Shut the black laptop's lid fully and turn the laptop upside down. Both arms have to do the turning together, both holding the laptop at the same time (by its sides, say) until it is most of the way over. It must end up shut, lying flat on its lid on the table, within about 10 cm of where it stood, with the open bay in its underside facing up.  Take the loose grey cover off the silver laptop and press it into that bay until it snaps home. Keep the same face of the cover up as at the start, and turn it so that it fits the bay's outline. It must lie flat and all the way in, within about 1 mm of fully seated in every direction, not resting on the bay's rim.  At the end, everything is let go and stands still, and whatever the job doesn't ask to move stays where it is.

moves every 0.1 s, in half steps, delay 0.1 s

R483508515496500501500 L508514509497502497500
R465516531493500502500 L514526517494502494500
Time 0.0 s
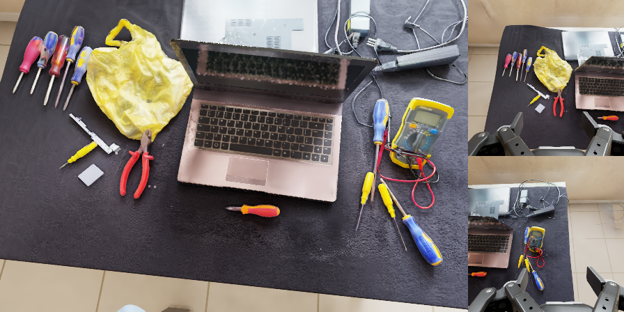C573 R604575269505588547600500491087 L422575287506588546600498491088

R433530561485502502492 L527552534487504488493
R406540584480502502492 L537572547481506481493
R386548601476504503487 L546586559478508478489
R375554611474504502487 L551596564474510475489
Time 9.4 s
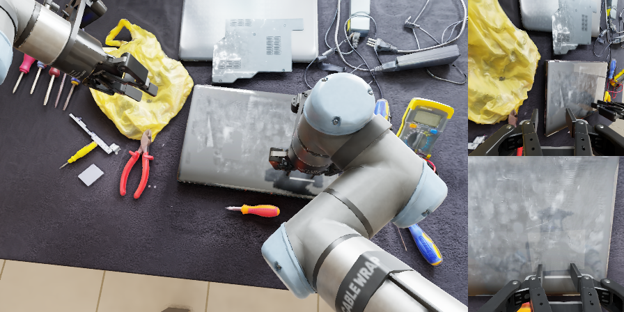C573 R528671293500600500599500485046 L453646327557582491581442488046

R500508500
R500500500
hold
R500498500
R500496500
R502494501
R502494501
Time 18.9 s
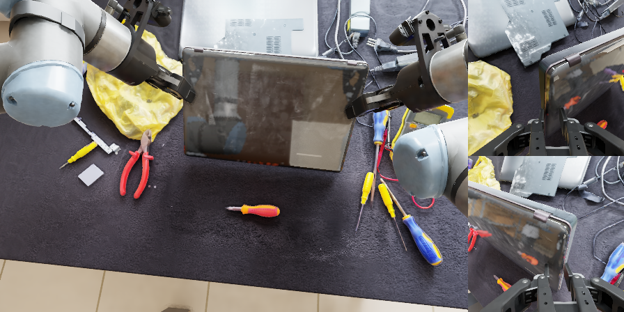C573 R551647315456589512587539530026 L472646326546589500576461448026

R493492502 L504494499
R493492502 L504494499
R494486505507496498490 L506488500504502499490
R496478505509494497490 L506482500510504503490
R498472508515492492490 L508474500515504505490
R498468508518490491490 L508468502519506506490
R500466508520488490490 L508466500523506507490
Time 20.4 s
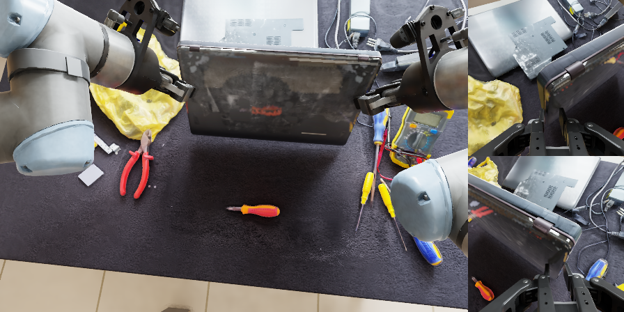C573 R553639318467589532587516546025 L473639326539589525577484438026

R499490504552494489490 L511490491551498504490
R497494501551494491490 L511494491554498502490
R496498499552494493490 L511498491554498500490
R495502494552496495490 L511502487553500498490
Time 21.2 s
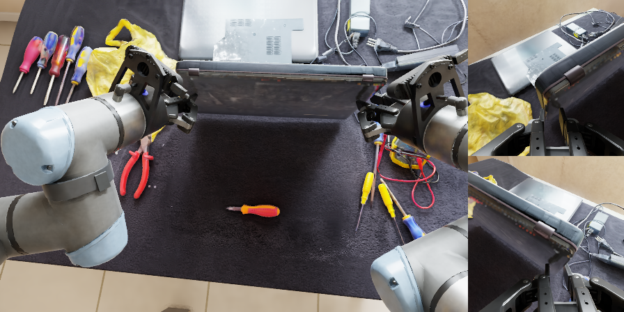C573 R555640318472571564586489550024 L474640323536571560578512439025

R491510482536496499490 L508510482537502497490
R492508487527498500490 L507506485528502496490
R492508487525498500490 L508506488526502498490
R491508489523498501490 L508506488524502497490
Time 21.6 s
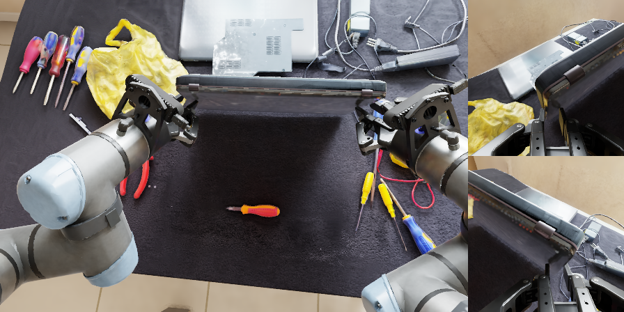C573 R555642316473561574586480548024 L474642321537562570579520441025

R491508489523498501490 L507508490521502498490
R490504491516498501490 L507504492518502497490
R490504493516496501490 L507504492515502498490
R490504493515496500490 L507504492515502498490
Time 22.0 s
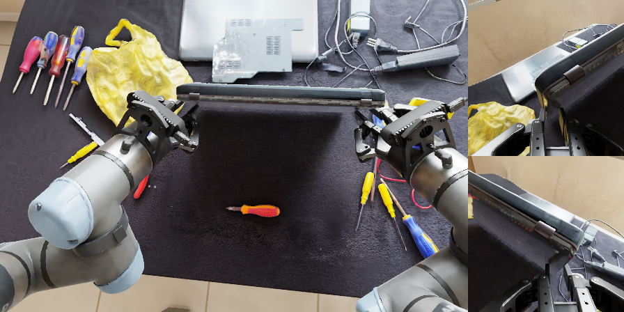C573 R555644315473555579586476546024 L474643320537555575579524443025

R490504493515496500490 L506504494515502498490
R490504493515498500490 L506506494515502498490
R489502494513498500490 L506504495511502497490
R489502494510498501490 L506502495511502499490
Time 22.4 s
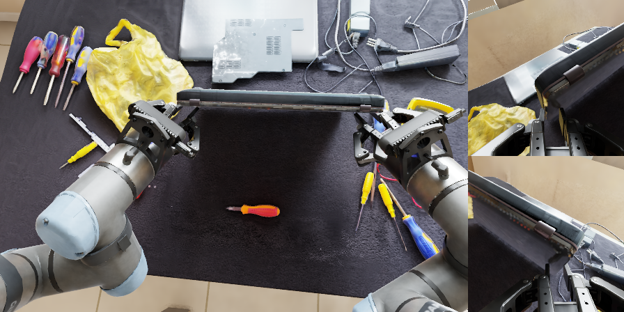C573 R555645314473551582585473544024 L474644319537551578579527445025

R491502495510498501490 L506502495509502499490
R491502495510496501490 L508502496509502499490
R491502495510496501490 L508502496509502499490
R491502495510496501490 L508502496511502499490
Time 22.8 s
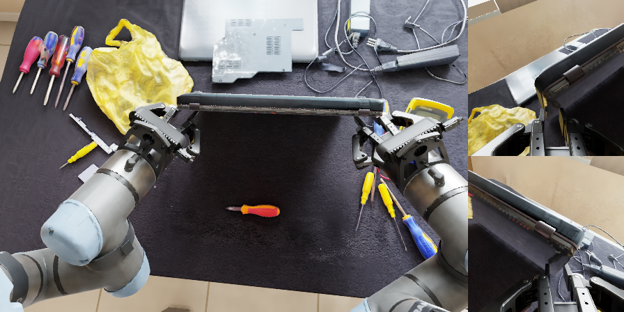C573 R555645314474548584585471543024 L474645319537548580579529446025

R489502494508498500490 L506502495511504499490
R489502494508498500490 L506502495511504499490
R489502494508498500490 L506502495509504499490
R491502495508498500490 L506502495509502499490
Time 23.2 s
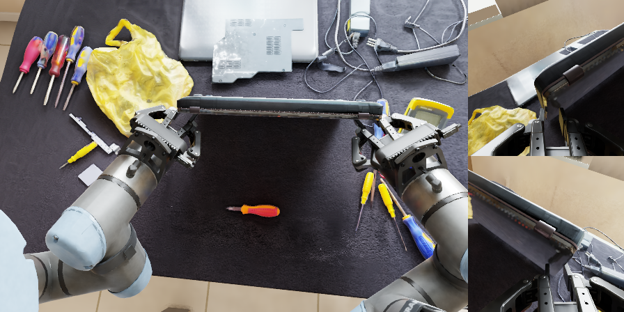C573 R555646313474545585585469542024 L474646319537545581579531447025

R491502495508498500490 L508502496509502499490
R491502495508496500490 L508502496509502499490
R491502495508496500490 L508502496509502499490
R490500497506496502490 L508500496506502500490
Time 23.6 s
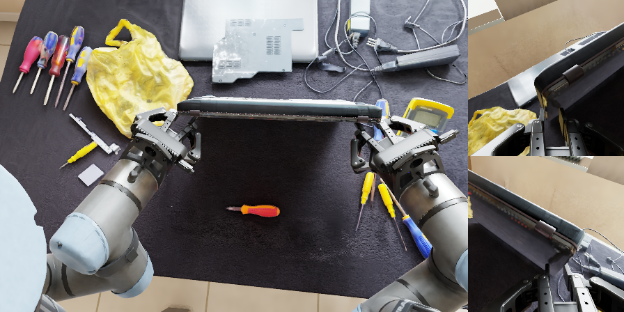C573 R555647313474542587585468541024 L474647318537542583579532448025

R490500497 L505498497
R490498497 L505496497
R490498499 L505496497
R490496499 L504496499
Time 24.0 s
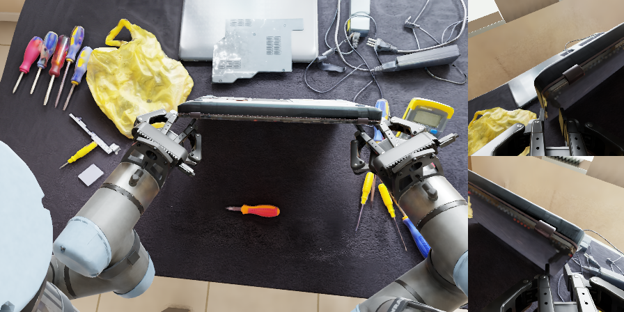C573 R555647313474541587585467541024 L474647318537541583579533449025

R490496499 L506496500
R490496499 L506496500
R490496499 L506496500
R492494500502498501515 L504494501503504499514
R494492500502498501515 L501492503501504498514
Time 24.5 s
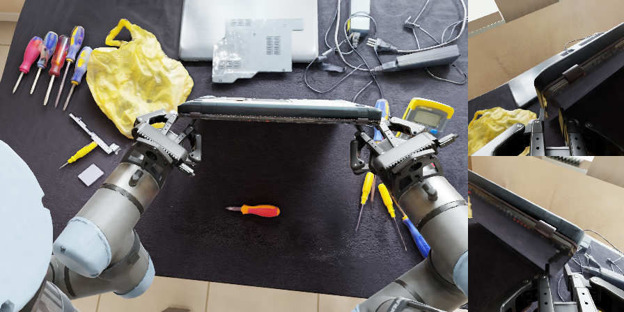C573 R555647313474541587585467541024 L474647318537541583579533449025

R496488499502486494520 L499486502502514507519
R496482499500474487520 L499482502502526513519
R499480497498464479519 L495478503502536521518
R503478499498456472506 L493478502502544528506
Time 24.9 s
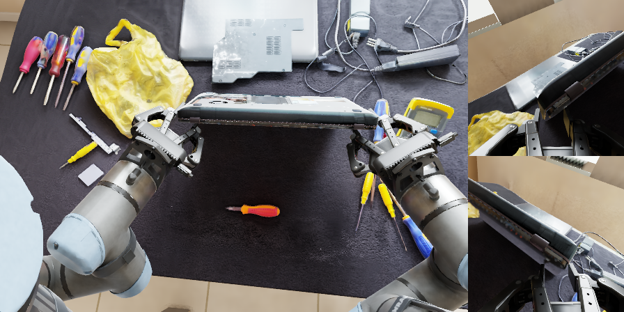C573 R554646313470541586582465545041 L474646318541541581576534444041

R501476498499452470505 L495474503502548532505
R499474497498448468500 L497472503504550533500
R497470497498446468500 L499468502504552533500
R497468497498446468500 L501464503504554533500
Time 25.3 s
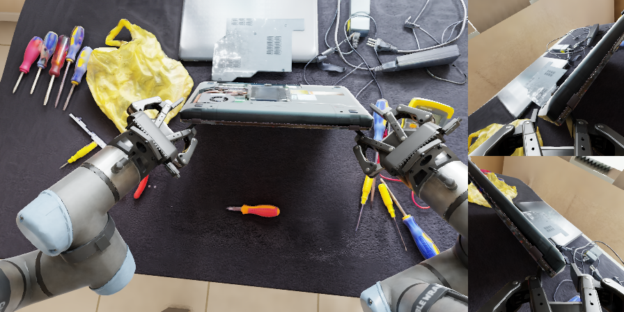C573 R554644313460547579567457560046 L474644318550547572559543431047

R495464496498446468500 L502462501504554533500
R495464496498446468500 L504462499502554532500
R492468498497446470500 L504466499502554532500
R492472498497446470500 L506470500502554532500
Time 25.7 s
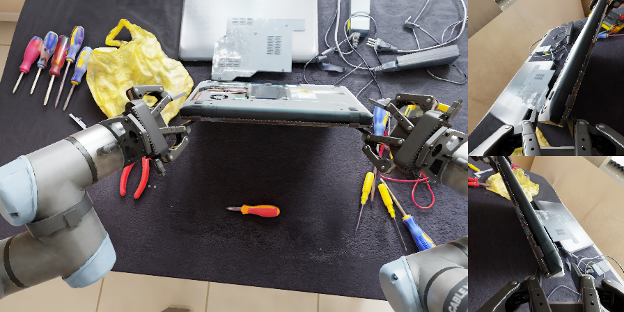C573 R553641312450554567545450574048 L475641318559554560536550421048

R494480498499458477500 L504478499502542526500
R496486499498472485500 L504484499503528518500
R498490499500484492500 L502488501501516511500
R498494499499492496500 L500492500502508507500
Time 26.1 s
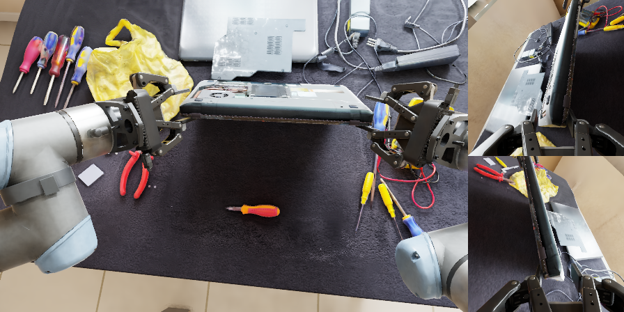C573 R552639312445561557525447581048 L475638317562560550515553416048

R500494500 L499494502
R500496500 L499494502
L499496504
L499496502
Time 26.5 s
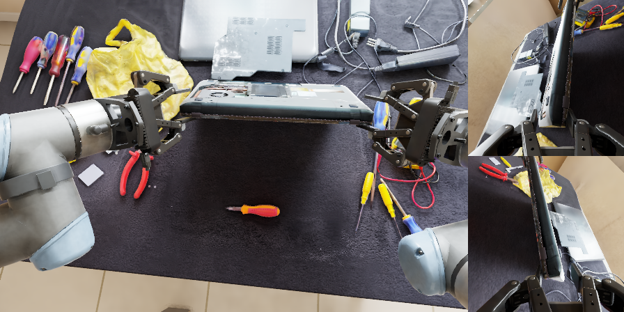C573 R552638312444562555522447582048 L476638317562562548512554416048

hold
hold
hold
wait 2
R501498504 L501498504
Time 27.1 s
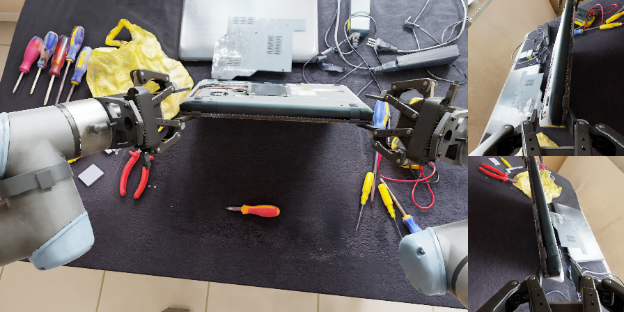C573 R552638312444562556522447582048 L475637318562562548511554417048

R501494509 L500494508498500499500
R501488517497500501500 L501488517496500499500
R502482526496500501500 L503482524
R500476534494500500500 L502478532492500500500
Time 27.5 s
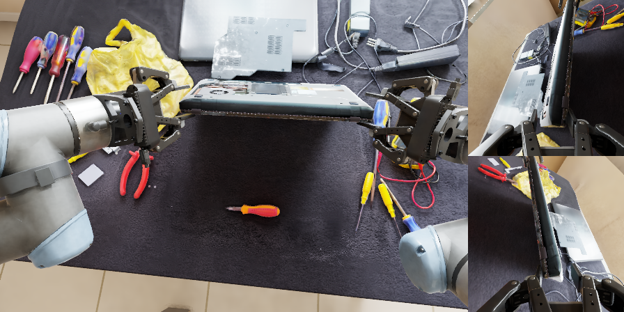C573 R552637313444562556523447582048 L475636319562562548512554417048

R498470541494500500500 L505474537492500500500
R497474535 L504478533494500500500
R497478529 L502484526
R496484520 L502490520
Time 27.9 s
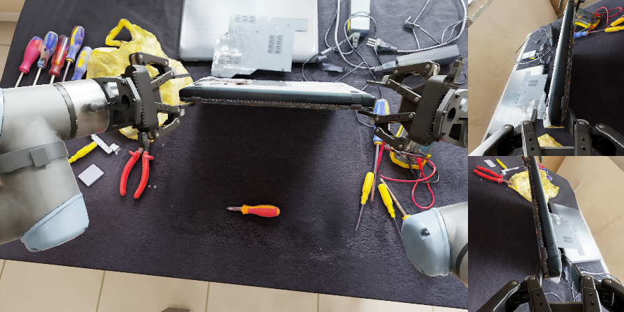C573 R552634317444563554523449583048 L476633323562563547512552415048

R498488514497498501500 L500494513
R496490511 L501498511496500501500
R497492510 L500498508
R497494510 L500500506
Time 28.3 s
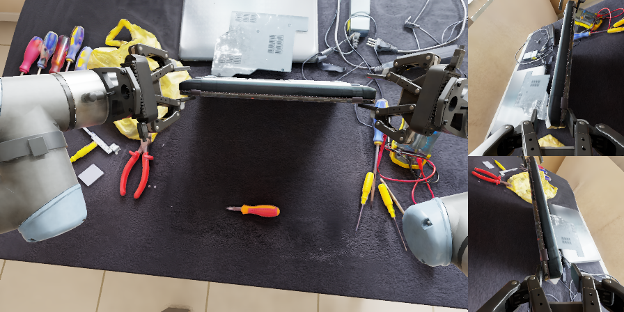C573 R552633319444563554523450583048 L476632325562563547512551415048

R498496508 L500500506
R498496508 L500500506
R498498506 L501500504
R498498506498500499500 L501500504
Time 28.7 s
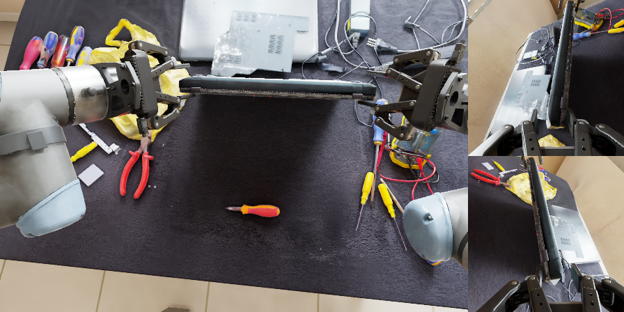C573 R552632320444563553523450584048 L476631326562563546512550414048

R498498506 L501500504
R498496506 L500500506
R500496508 L500500506
R500496508 L500500506
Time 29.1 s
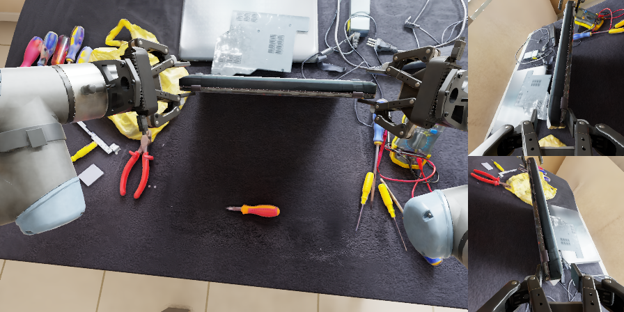C573 R552632321444563553523450584048 L476631326562563546512550414048

R500496506 L501502504
R499498504
hold
hold
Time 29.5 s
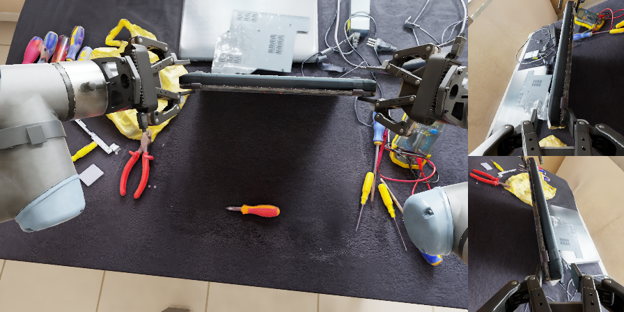C573 R552631322444564553523451584048 L476631327562564546512550414048

hold
hold
hold
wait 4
R499502496498500499487 L499500496498500499487
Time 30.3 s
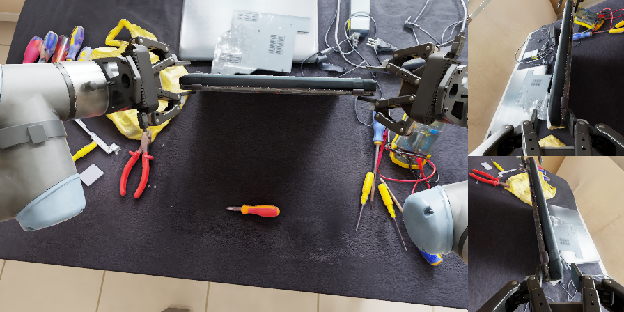C573 R552631322444564553523451584048 L476631327562564545512550414048

R500502492498500499487 L499500491498500499487
R499504489498500499460 L499502489498500499460
R500504487500500500460 L500502487500500500460
R501502490500500500461 L499502489500500500463
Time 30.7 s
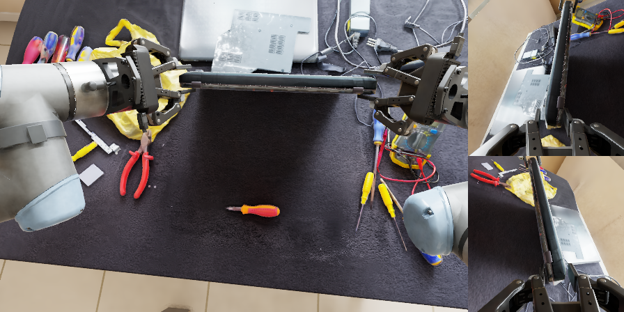C573 R551631321444564552523451584037 L476631326562564545512549414037

R500500492500500500465 L500500494500500500465
R500496494500500500470 L497496495500500500470
R497492495497500501470 L497492495498500499470
R494486492496500501470 L494486494496500499470
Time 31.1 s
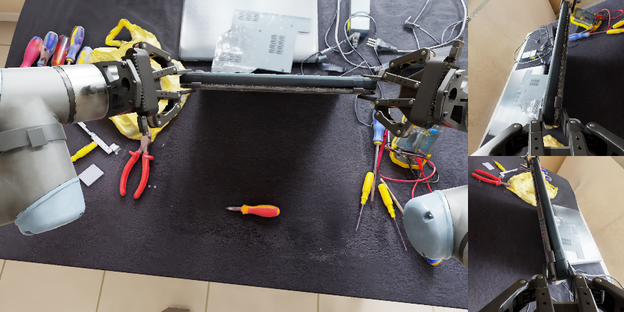C573 R551632320444564552522451584030 L476632325562564545512549414031

R491482489494500500490 L490482491494500500490
R489480488491500501490 L487478489492500500490
R485478487491500501490 L485478489491500501490
R487482488491500501490 L487480489493500502490
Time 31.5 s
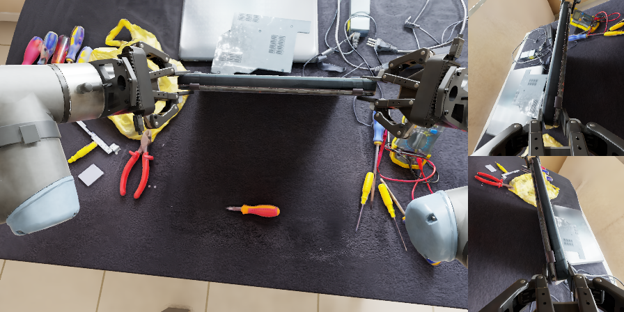C573 R551631319444566550522454586030 L475630324562565543512546412031

R488486490493500502490 L488486492494500500490
R490488493494500500490 L490490493
R492490493 L491492495496500501490
R493492496 L493492496
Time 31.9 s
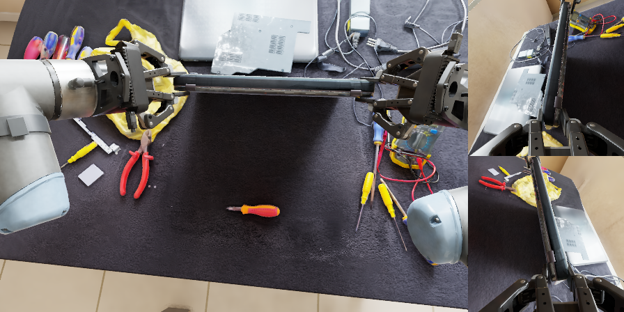C573 R549630318444567548523457587030 L474629323562567540511543411031

R495494496497500501490 L494494498
R495494496 L494494498497500501490
R497494497 L496496499
R496494499 L496496499
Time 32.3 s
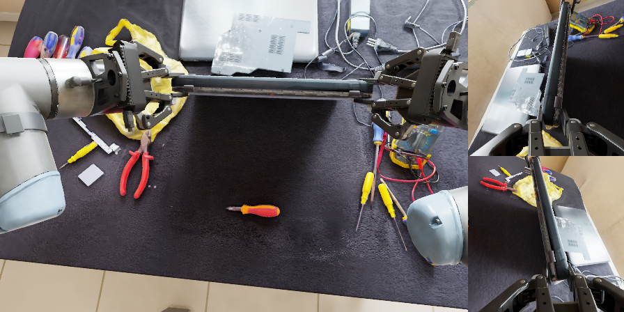C573 R549629317444568547523458588030 L473629322562568539511542410031

R498494499 L498496499
R498496499 L497496501
R498496499 L497496501
R500496500 L497496501
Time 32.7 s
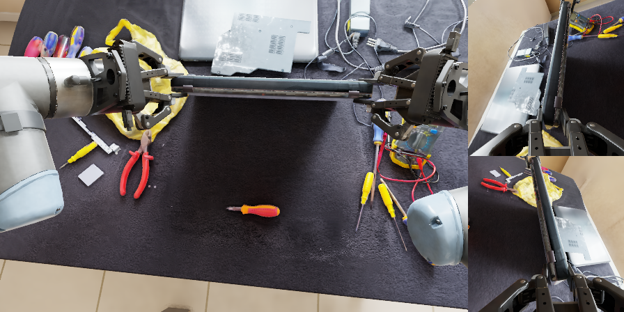C573 R548629317443568547523459588030 L473629322562568539511541410031

R500496500 L499496502
hold
hold
hold
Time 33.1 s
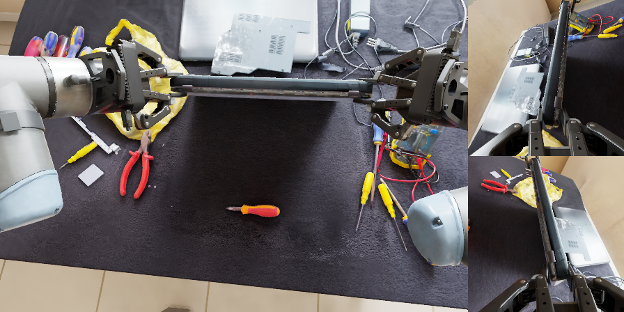C573 R548629317443568547523458588030 L473629322562568539511541410031

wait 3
R500504500 L500502500
R500506500 L500506500
R501506503498500499514 L499504502500500500514
R501504504498502499506 L499504504500500500506
R502504507498502499515 L500504506498500499515
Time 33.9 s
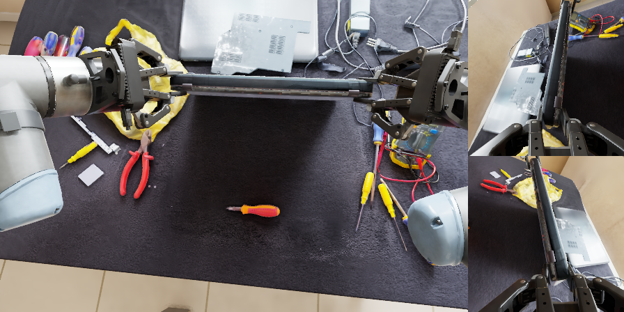C573 R548629317443568547523458588030 L473628322562568539511542410031

R501504511498502499515 L500504508498500499515
R503502511498500499514 L501504509498500499513
R501506509498500499506 L502506507498500499506
R501508509498500499506 L503508505498500499505
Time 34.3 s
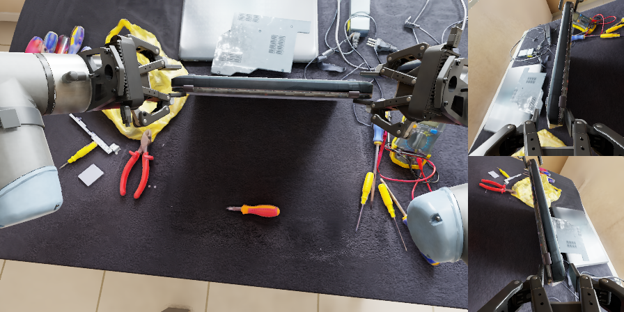C573 R548628318443568547523458588044 L473628323562568540511542410045

R502510507 L501508504
R500510506 L501510504
R501512504 L501510504
R501510504 L501510503
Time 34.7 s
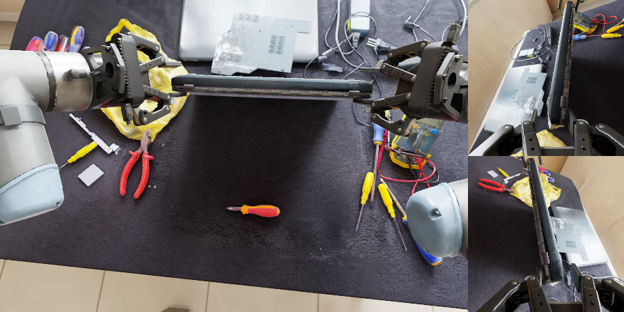C573 R548629319443568547523458588048 L473628324562568540512542410048

R501510503 L501510503
R501510503 L501510503
R501512503 L502512501
R501512503 L502512501
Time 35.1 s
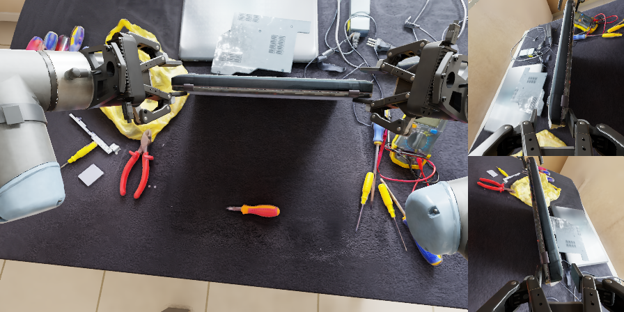C573 R548629320443568547523458588049 L473629325562568540512542410049

R499512502 L500512500
R499512502 L500514500
R499512502 L500514500
R499514502 L500514500
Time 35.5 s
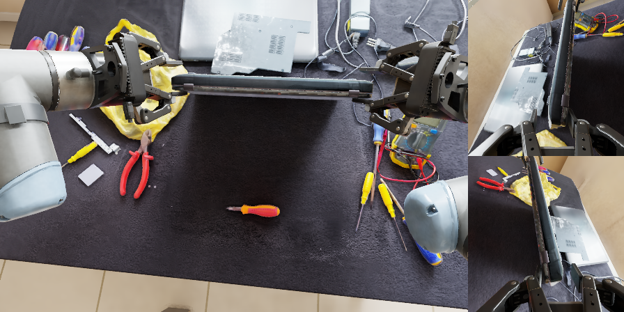C573 R549630320443568547523458588049 L473629325562568540512542410049

R499512502 L500512500
R499510502 L501512498
R500508500 L501510498
R500506500 L501508496
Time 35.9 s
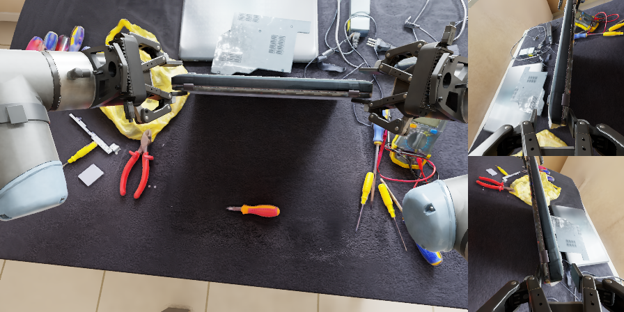C573 R548631320443568547523458588049 L473630326562568540512542410049

R500506500 L501508496
R501504498 L501508496
L501506496
L501506496
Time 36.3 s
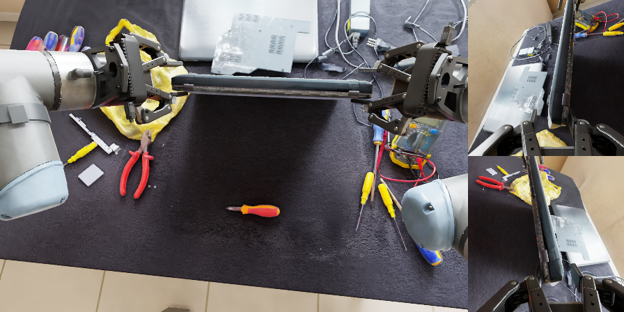C573 R548631321443568547523458588049 L473631326562568539511542410049

hold
hold
hold
hold
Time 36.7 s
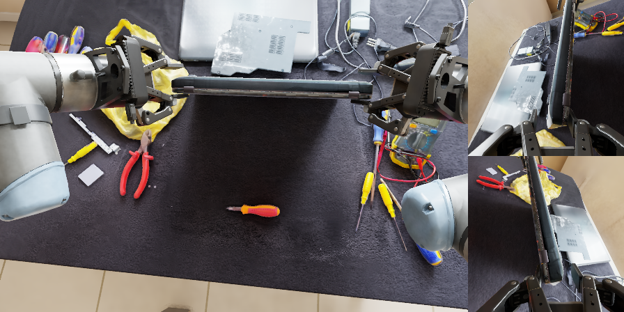C573 R549631320444568547523459588049 L473631325562568539511541410049

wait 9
R499500504501492498500 L501498503501508504500
R496500505500484494500 L503496505502516507500
R494500506500470487500 L507498504500530513500
R494500506499460483500 L509500505501540517500
R492502504498452480505 L510502503500548519505
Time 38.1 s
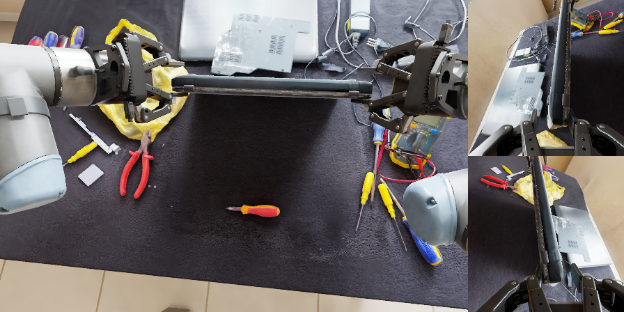C573 R548631321442569543517458589049 L473631326563569536505542410049

R493502502496446478505 L508502500502554521505
R494502500496444478507 L509504499501556523507
R494504500497442476507 L508504496500558525507
R492502498497440476506 L508504494499560525506
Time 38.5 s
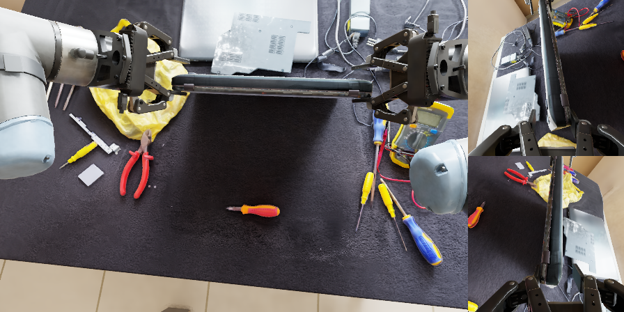C573 R547631321441575530494458591053 L475631326562575523482543411053

R492504498497440476505 L508506494499560525505
R492504498496442478507 L508506494499558523507
R492504498496446478506 L508506494499554523506
R492504498497454482500 L508504494498546518500
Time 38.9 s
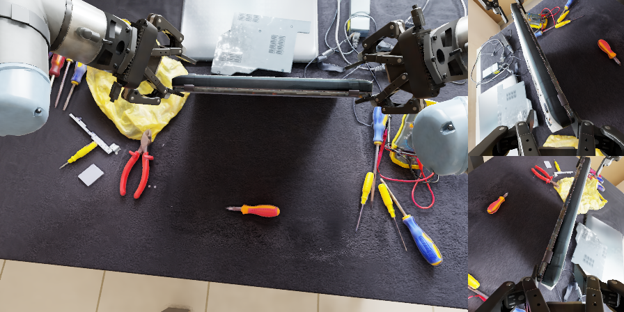C573 R546632321443581515468461586058 L475631326558581508457540419058

R492504498497458482507 L506504494499542516507
R492504498497462484500 L506504495499538516500
R492504498498464485500 L506506495499536516500
R494504498498470487500 L506506495498530514500
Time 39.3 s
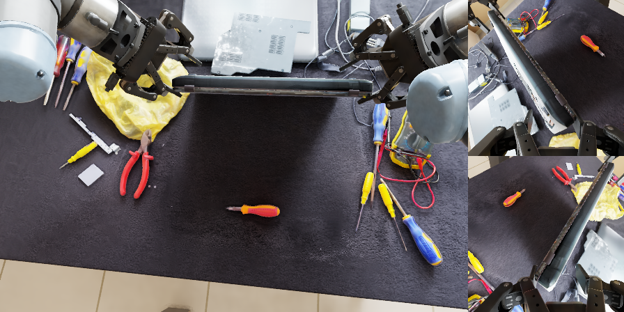C573 R545632321448585504450465579063 L476631326553585498440536428063

R495504496498470487500 L506506495498530514500
R495504496498468487500 L506506495498532514500
R495504496498466487500 L506506494500534515500
R495504496497472489500 L506506495498530512500
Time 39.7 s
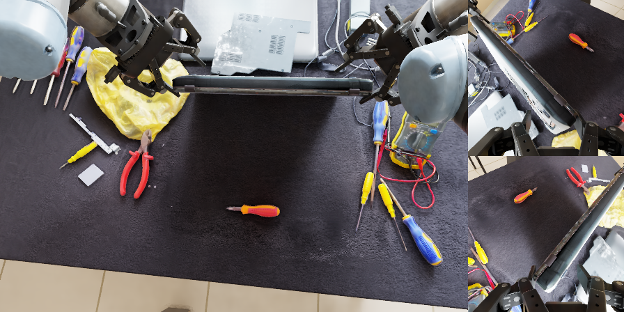C573 R545632321453588497438469572065 L477632325547588491429532437066

R495506494498468487500 L504506493500532513500
R495506494496466486500 L502506492500534515500
R497504495498470487500 L500504492498530512500
R499504496497478491500 L500504494499522510500
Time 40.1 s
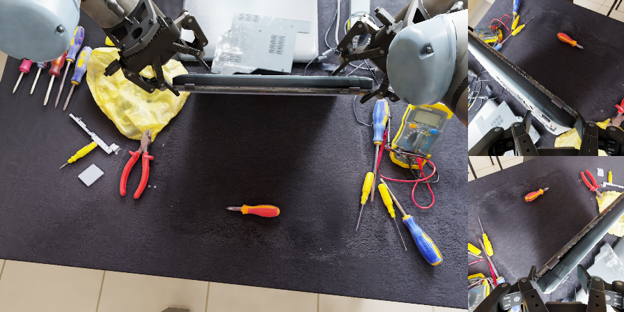C573 R544632320458590491427473563065 L477632325540590486420528447066

R499502497498486493500 L500504494498514506500
R499502497499492497500 L499502496499508504500
R499502497
R497502497
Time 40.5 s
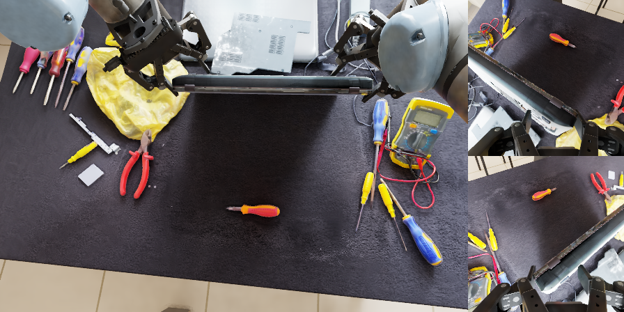C573 R545633320462592487422476558066 L477632324536592483415525453066

R497502497
R497502497
R497502497
R497502497
R498502499
R499502504500496500500 L500500500500496500500
R503500505 L498498499
R505500506
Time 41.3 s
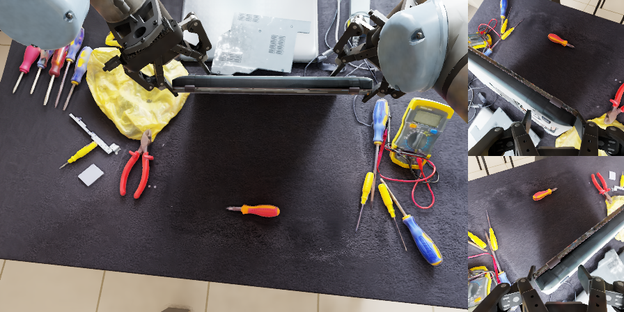C573 R545633320462592487422476558066 L477632324536592482415524454066

R506500506498496499500
R508498502498496499491 L496496499500496500492
R511498499498498499491 L492496498500496500492
R511498497500498500491 L492498498500498500492
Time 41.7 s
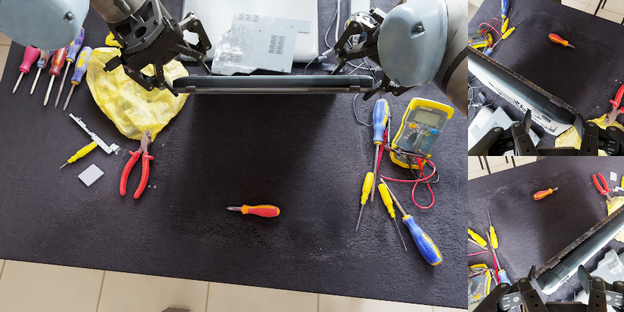C573 R545632321462592486421476556066 L477632324536592483415524453066

R508500496 L493500496
R506502494500498500460 L495502494501500498460
R505502491 L495502494501500498460
R503502490501498503490 L496504492501500498460
